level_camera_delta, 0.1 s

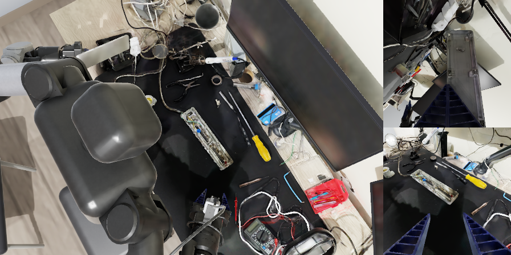R 76 1314 111, 20 50 84, 97 0 -23, 58. L -315 1337 603, 98 15 11, 3 -73 68, 2. Camera 1471, 0 97 25, 100 0 0

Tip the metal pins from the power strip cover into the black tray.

R500500500500500500501 L511496491516512499498
